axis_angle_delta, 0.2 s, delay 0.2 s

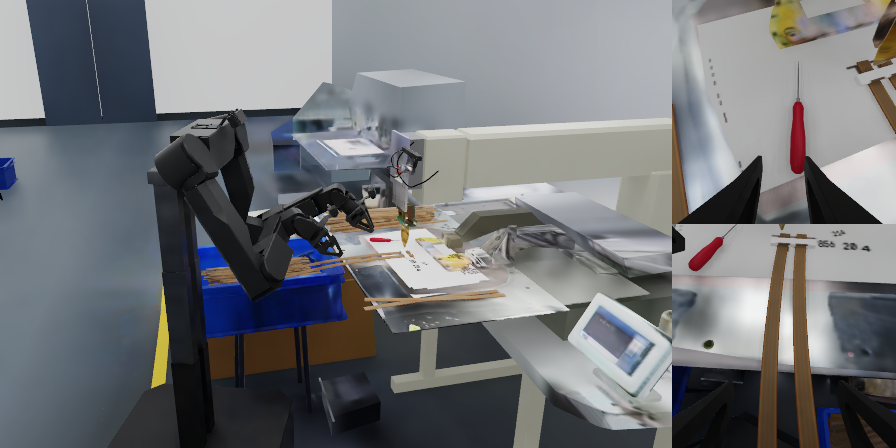R 379 51 49, 68 30 -66, 41 -91 1, 79. L 481 258 47, 70 1 -71, 2 -100 1, 33. Camera 559 -1705 776, -9 93 -34, 99 10 0

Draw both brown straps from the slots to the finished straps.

right position: 0.0 0.0 0.0; gripper: 8.0
left position: 1.4 8.6 1.6; rotation: 0.06 -0.19 0.98 13.6; gripper: 3.4
